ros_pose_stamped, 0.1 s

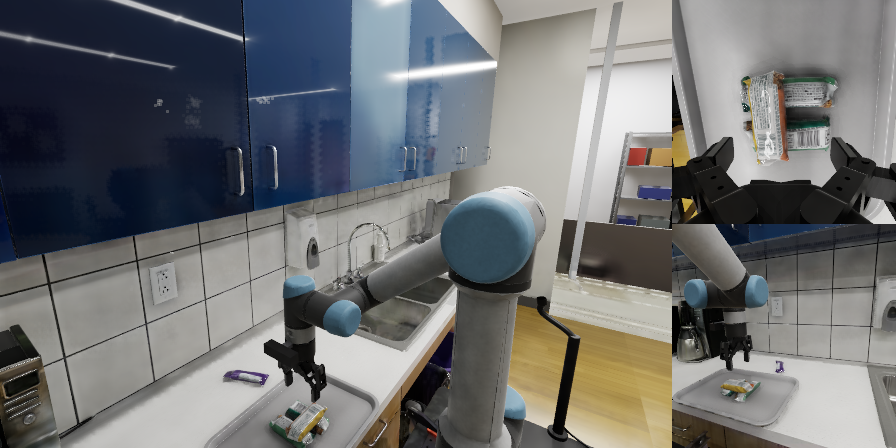R 423 110 118, 0 0 -100, 100 -5 0, 85. Camera -75 666 727, 56 -80 -23, -82 -57 0
pose: {position: {x: 0.4229, y: 0.1098, z: 0.1183}, orientation: {x: 0.726, y: 0.688, z: -0.001, w: 0.001}}
gripper: {position: 0.0849}

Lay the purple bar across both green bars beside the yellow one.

pose: {position: {x: 0.5089, y: 0.0964, z: 0.1193}, orientation: {x: 0.816, y: 0.578, z: -0.001, w: 0.001}}
gripper: {position: 0.0850}
